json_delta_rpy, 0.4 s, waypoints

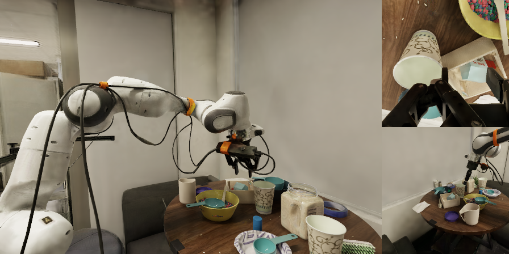R 698 29 161, 28 19 -94, -49 87 4, 54. Camera 181 -563 406, 43 90 -6, 90 -43 -2

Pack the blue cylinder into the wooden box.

{"arm": {"position": {"x": -73.7, "y": -135.8, "z": -35.6}, "rotation": {"roll": -0.4, "pitch": -2.4, "yaw": 13.1}}}
